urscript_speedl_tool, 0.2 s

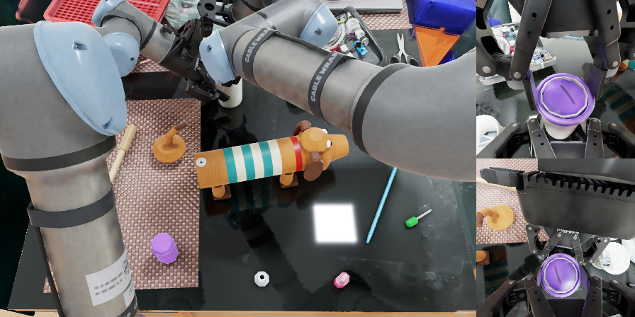R -43 756 630, -31 95 0, 1 0 100, 66. L -44 813 631, 75 64 -14, -18 0 -98, 61. Camera 854, -2 88 48, 100 2 0

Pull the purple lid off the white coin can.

speedl(in_tool([0.009, 0.000, -0.028, 0.00, 0.00, 0.00]), a=5) # right
rq_move(182) # right
speedl(in_tool([0.000, 0.000, 0.000, 0.00, 0.00, 0.00]), a=5) # left
rq_move(194) # left
